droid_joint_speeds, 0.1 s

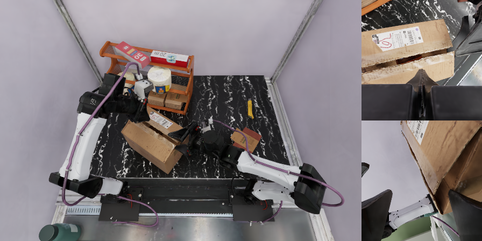R joints 57 67 40 8 2 91, 186 45 233, 54 78 -31, -18 -25 -95, 89. L joints -18 80 104 -78 29 14, 243 153 332, 36 -62 -70, -71 -67 22, 0. Camera -159 2 975, 51 3 -86, 1 -100 -2

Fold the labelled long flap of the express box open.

[0.00, 0.12, 0.09, 0.01, 0.00, -0.01, 0.00, 0.00, 0.00, 0.00, 0.00, 0.00, 0.00, 1.00]
